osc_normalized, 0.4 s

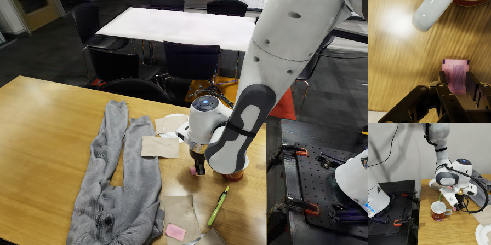R 498 1 21, 0 -2 -100, -32 95 -2, 32. Camera 453 402 696, 17 -67 -72, -97 -25 1

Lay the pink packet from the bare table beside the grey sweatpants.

[0.002, 0.001, -0.049, 0.000, 0.000, 0.000, 1.00]
